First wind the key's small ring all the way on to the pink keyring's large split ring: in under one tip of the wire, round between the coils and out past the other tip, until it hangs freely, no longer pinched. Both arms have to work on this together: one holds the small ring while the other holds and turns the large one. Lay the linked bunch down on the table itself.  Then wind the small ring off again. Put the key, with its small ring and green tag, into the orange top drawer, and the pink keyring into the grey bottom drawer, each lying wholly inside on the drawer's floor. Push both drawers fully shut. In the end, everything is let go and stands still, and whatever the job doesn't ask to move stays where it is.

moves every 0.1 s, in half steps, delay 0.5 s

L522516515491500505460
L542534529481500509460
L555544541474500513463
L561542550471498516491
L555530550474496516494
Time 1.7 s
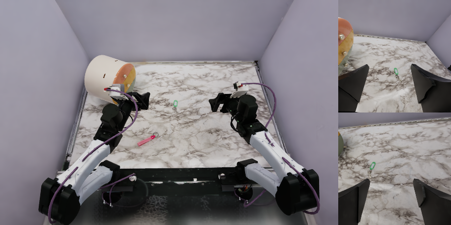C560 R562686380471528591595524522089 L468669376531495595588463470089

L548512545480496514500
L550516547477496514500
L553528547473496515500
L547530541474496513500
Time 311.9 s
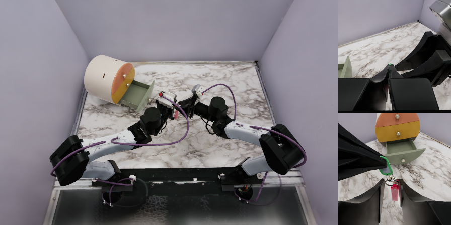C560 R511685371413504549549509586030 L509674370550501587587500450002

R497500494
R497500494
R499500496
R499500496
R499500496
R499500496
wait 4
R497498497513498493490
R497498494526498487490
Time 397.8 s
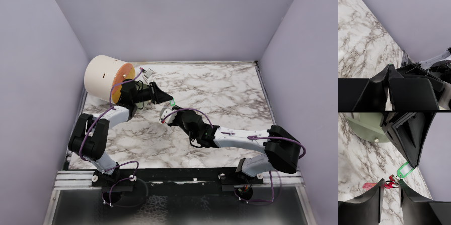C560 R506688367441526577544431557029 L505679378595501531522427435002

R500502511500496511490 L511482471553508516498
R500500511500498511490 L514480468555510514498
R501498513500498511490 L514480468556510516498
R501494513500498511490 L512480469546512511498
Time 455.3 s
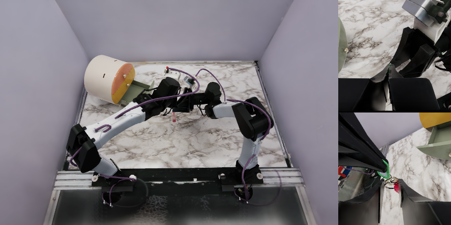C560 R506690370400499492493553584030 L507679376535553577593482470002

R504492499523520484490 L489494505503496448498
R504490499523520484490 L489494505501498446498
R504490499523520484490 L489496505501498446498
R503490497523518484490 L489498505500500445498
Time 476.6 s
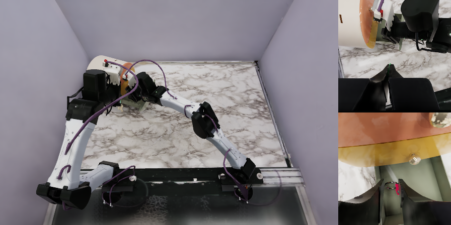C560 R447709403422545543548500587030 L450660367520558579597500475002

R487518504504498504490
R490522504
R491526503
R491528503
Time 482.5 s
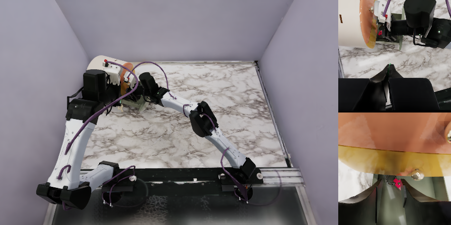C560 R442711406411532532532493595037 L450660367520558579597500475002

R501508499
R501508499
R501508499
R501506499
R501504499
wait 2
R499494501
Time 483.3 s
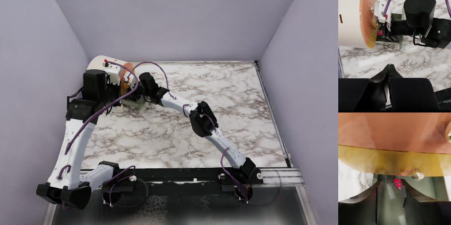C560 R443711406411533532532494595037 L450660367520558579597500475002

R500492503
R500492503
R499492501
R499492501
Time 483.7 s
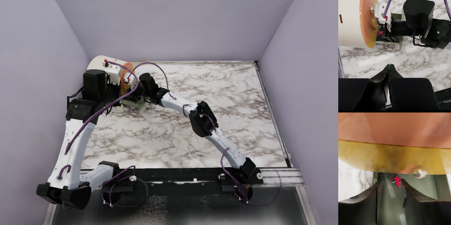C560 R443713405411534532532494595037 L450660367520558579597500475002

R499492501
R506478503500502503500
R511464500497502503500
R538452497494502506500
R563440490493502510500
R568426493494504511500
R575416498498502516500
R575416501502502520500
R584432492501500518500
R588444494502500517500
R588448497507500519500
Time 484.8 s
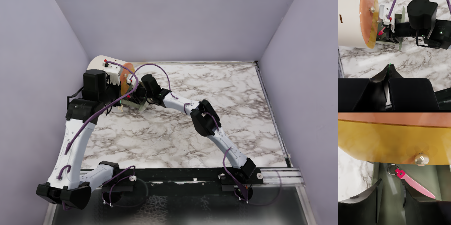C560 R450714403413538531532498595037 L450660367520558579597500475002

R582454497508500517500
R575476498508500517500
R568498499507500516500
R554504501508498514500
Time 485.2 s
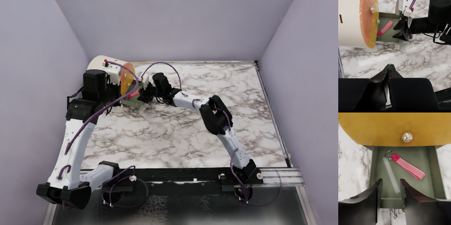C560 R463711402412536532534501594037 L450660367520558579597500475002

R532506502507498513500
R511496506508498514500
R500494506510498513500
R500508503505498511500
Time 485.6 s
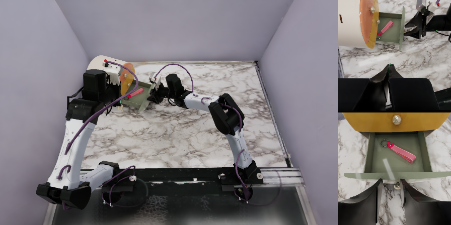C560 R476712401411532533536502593037 L450660367520558579597500475002

R503524503501498507500
R506534503
R507536502
R504534502
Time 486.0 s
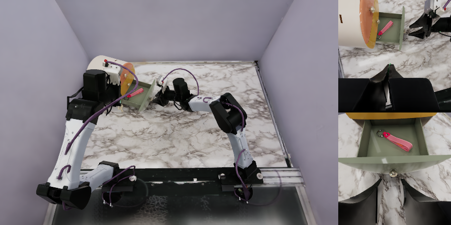C560 R480714402410527534535500593037 L450660367520558579597500475002

R498530504
R494530506
R494528506494500500500
R494516506
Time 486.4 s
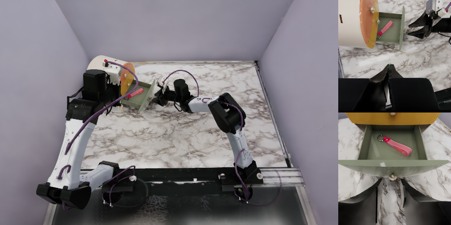C560 R480715402409524534535498594037 L450660367520558579597500475002

R493502507
R493496507
R493496507
R494498506
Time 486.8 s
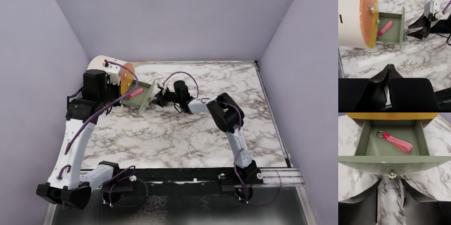C560 R480719402409525534535499594037 L450660367520558579597500475002

R494498506
R497502503
hold
hold
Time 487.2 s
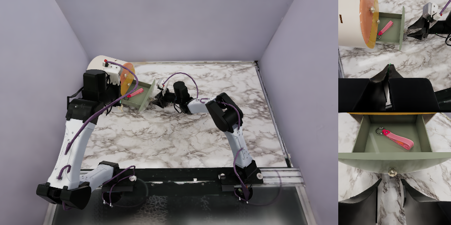C560 R480720402409525534535500594037 L450660367520558579597500475002

hold
hold
hold
R490498504
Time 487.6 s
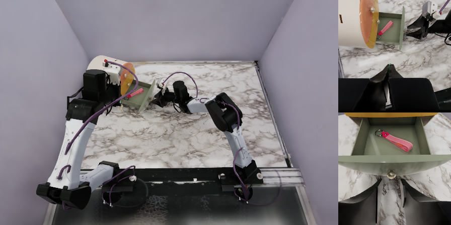C560 R479720403409524534535500594037 L450660367520558579597500475002

R480496508
R470496512
R466502510
R456510512
R445516511493502496500
R437520515493502496500
R435520515492504494500
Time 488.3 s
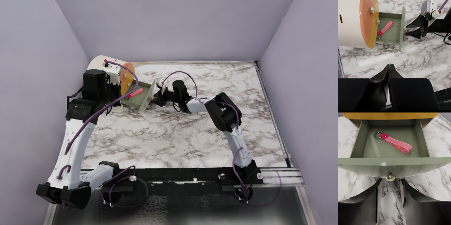C560 R477718405409522534535499594037 L450660367520558579597500475002

R436520514493504493500
R437520515492504491500
R437522515492504491500
R440522515492504491500
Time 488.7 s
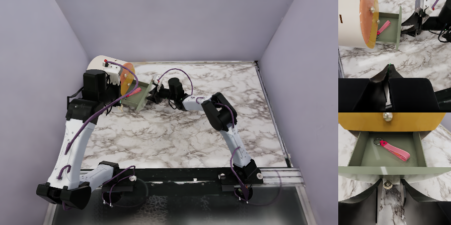C560 R469717408408520533534499594037 L450660367520558579597500475002

R459524509492504491500
R467524506492506491500
R472524505492506491500
R470520509492506491500
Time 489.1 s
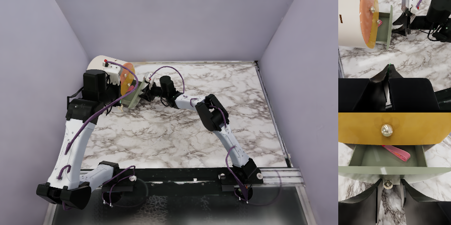C560 R458717412407519532533499594037 L450660367520558579597500475002

R473522506493504493500
R484522501493504490500
R490522498493504490500
R492522500495506491500
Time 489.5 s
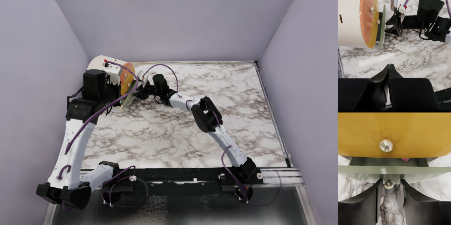C560 R451717414407520532533499594037 L450660367520558579597500475002

R487520501496504493500
R484520501496504493500
R484520501496504493500
R486520502493506493500
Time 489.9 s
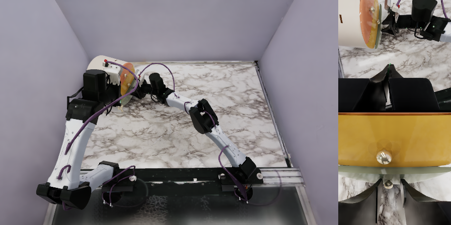C560 R448718416408521532533500594037 L450660367520558579597500475002

R492520500493506493500
R496520498493506493500
R499520493495504491500
R499518493496504493500
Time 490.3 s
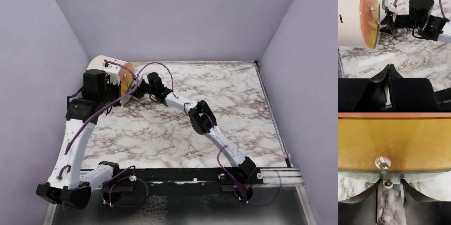C560 R445718417407520532533499595037 L450660367520558579597500475002

R499516496496504493500
R500514497497504494500
R500514497497504494500
R501510499
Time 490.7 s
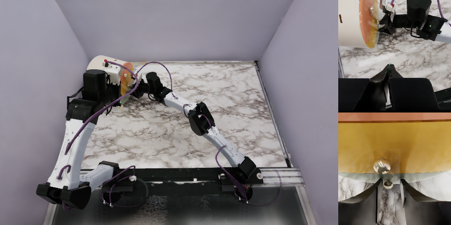C560 R444718417408521532533500594037 L450660367520558579597500475002

R503508500
R504504502
R501502501
hold
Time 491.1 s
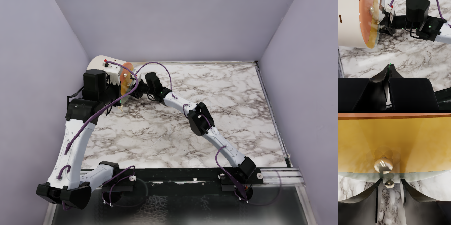C560 R444719417408523533534501594037 L450660367520558579597500475002

hold
hold
hold
R523496492
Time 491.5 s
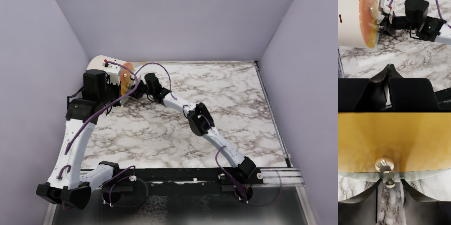C560 R444720416409524534535501594037 L450660367520558579597500475002

R544492483
R563454473504502507500
R561366480516502523500
R540328504522502529500
R518340519523502530500
R509334516522502532500
R514340498516500532500
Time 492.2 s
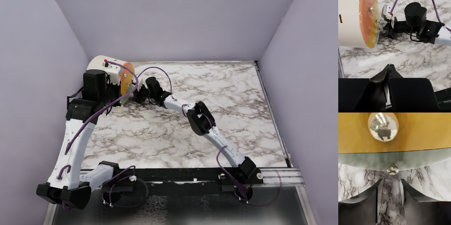C560 R450733411412534531535505593037 L450660367520558579597500475002

R512322489512500530500
R506330497513500529500
R501352501515500524500
R500352500515500524500
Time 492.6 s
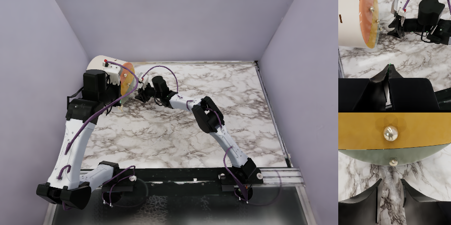C560 R454717412410524536537501593037 L450660367520558579597500475002

R488360508511500523500
R477348516512502524500
R478354515514502523500
R481396509508500517500
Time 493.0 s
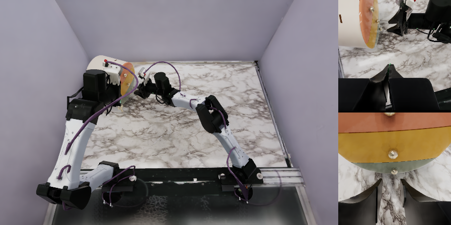C560 R455703410409516537538502592037 L450660367520558579597500475002

R489462505500500506500
R487484504
R483488505
R484496504
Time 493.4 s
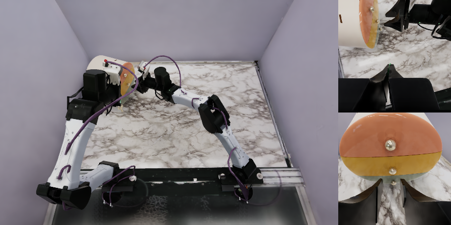C560 R453687413408506538538499592037 L450660367520558579597500475002

R487500501
R493500498
R496496498
R496492498
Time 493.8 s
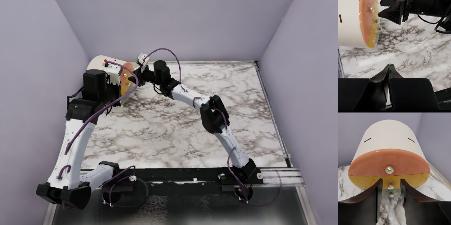C560 R451681414408503538538498592037 L450660367520558579597500475002

R496492498
R496492498
hold
hold
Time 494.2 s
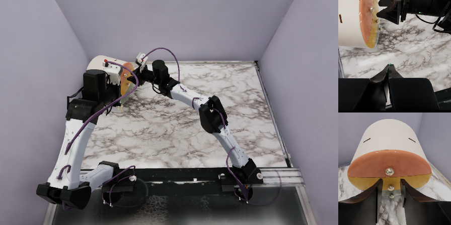C560 R450683414408504538538499592037 L450660367520558579597500475002

hold
hold
hold
hold
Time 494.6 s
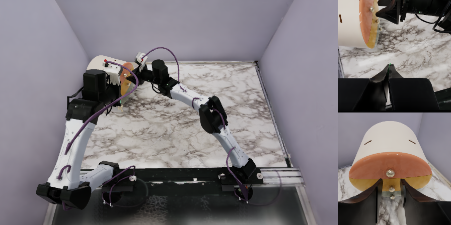C560 R450681414408503538538500592037 L450660367520558579597500475002

hold
R493498504
R486498505
R481498507
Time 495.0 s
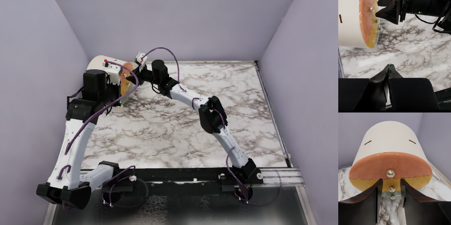C560 R450682414408504538539500592037 L450660367520558579597500475002

R480504502
R480508499
R482508501
R486506500
R492506500
R497508500
